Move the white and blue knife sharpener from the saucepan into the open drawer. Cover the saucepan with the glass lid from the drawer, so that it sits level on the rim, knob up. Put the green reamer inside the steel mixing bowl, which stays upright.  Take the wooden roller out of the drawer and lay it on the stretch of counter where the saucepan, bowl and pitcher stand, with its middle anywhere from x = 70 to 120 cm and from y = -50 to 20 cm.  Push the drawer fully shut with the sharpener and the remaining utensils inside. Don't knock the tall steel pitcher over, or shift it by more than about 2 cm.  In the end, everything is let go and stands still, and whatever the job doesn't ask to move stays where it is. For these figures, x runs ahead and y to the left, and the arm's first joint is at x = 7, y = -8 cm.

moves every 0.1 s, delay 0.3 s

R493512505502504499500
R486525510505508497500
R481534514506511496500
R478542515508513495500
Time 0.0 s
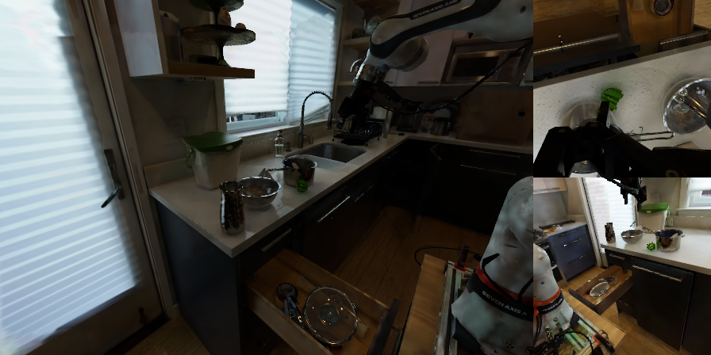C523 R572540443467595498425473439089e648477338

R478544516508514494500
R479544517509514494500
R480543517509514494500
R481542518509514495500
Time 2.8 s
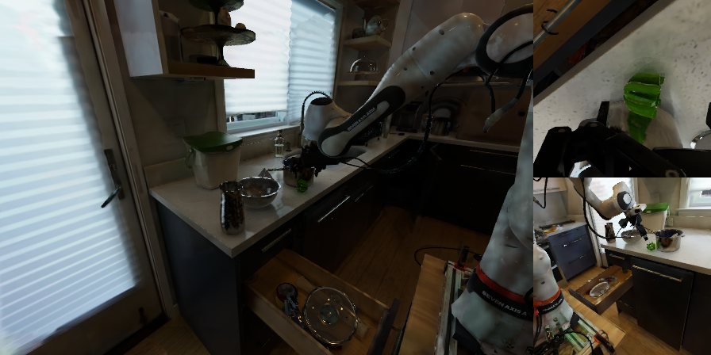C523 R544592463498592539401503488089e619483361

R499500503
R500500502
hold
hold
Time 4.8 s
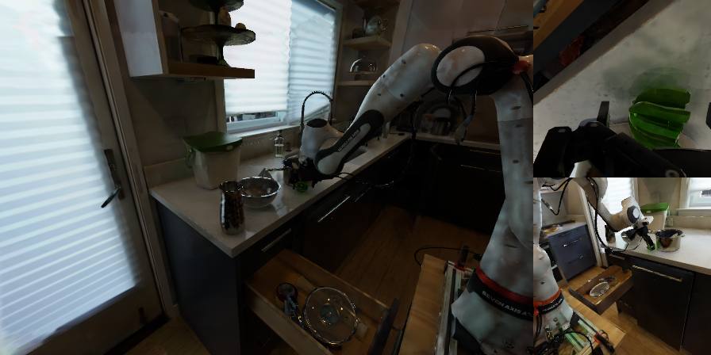C523 R544611474498591540401504488089e610491372

R501499502500501500460
R501499501500500500460
R501500500500500500460
R500501499499500500460
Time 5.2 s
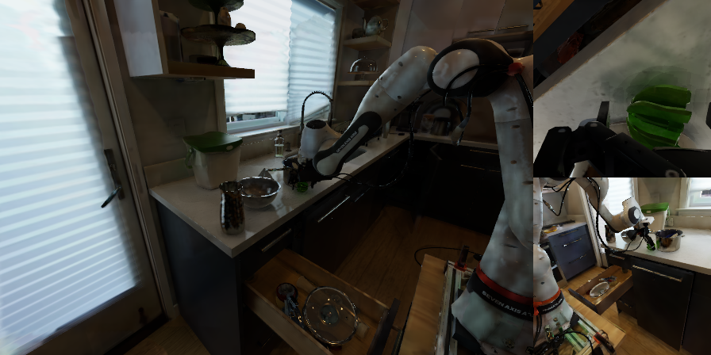C523 R544611475498591541401503488081e609492373

R500501499499500500460
R499501498499500500460
R499501498499500500460
R499501498499500500460
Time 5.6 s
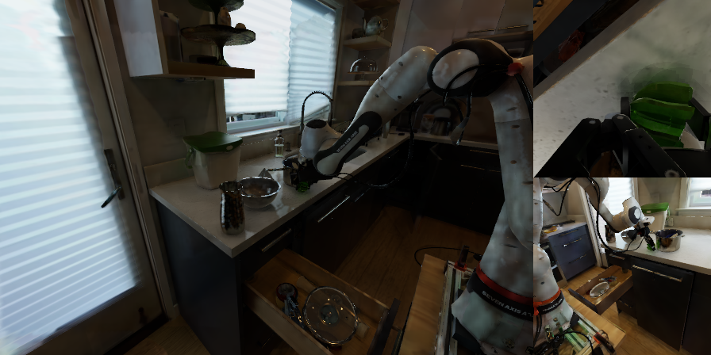C523 R544611475498591541401503488055e610492373

hold
hold
hold
hold
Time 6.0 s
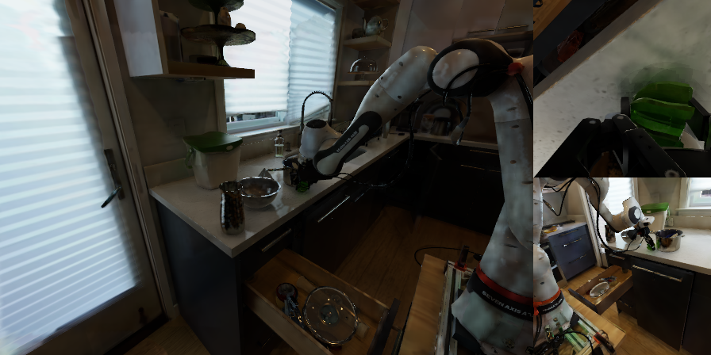C523 R544611475498591541401503488055e610492373

R501486494
R501472489
R500452483
R500435478
R494423475
R489418472
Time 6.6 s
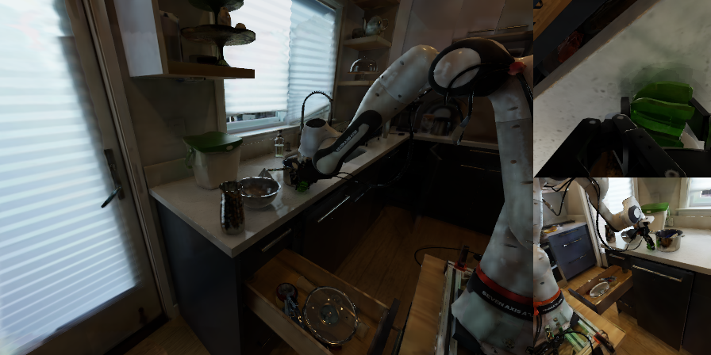C523 R543608474498591540401503489055e611490371

R491440477
R496463483
R501485491
R504497496
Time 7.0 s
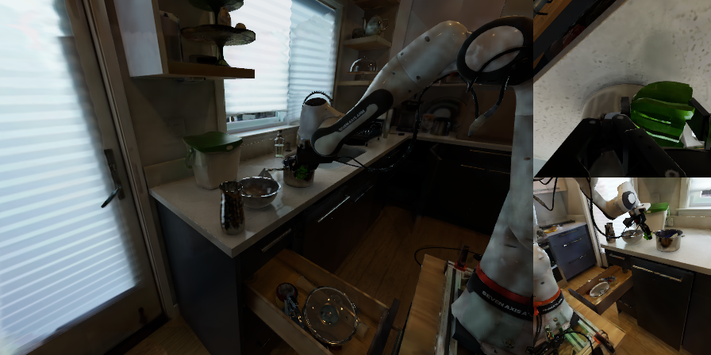C523 R539587469498591541401503489055e616485364

R504500497
R503500497
R503500497
R503499498
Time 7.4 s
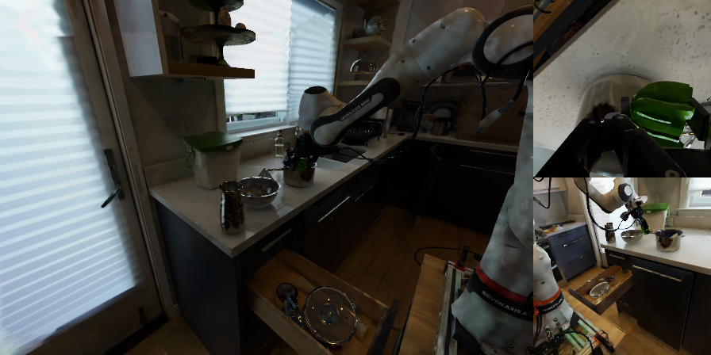C523 R539583467499591541401503489055e618483361

R502499498
R501498498
R501498497
R500498497
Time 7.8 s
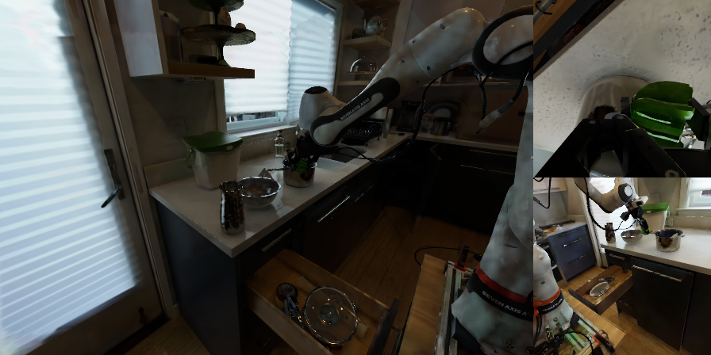C523 R540584467498592540401503488055e618483361

R501498498
R501498499
hold
hold
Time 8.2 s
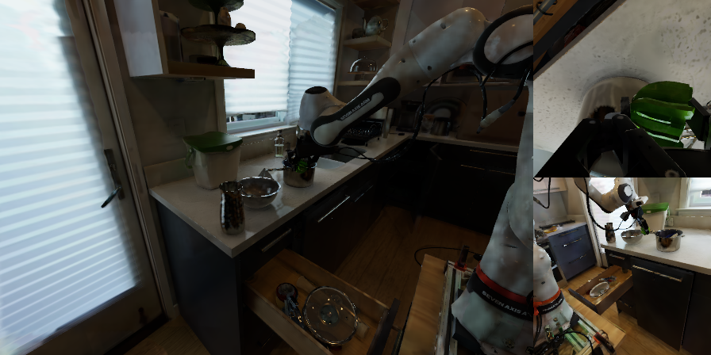C523 R540583466498592540401503488055e618483361

hold
hold
hold
R489500496498505501490
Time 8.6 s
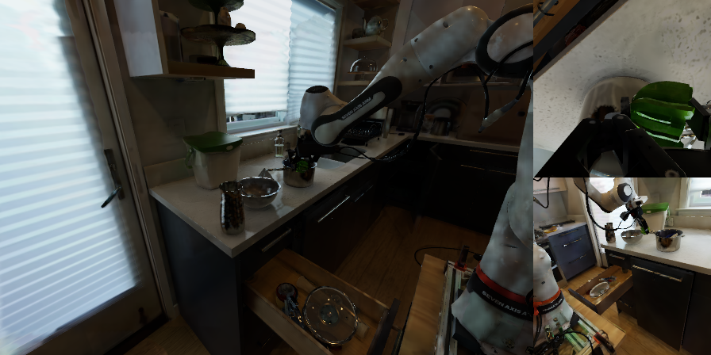C523 R540583466498592540401503488055e619483360

R478499491495509501490
R466498486492514502490
R455497485490518503490
R447499487489521503490
R445502490489522503490
R444505493488522502490
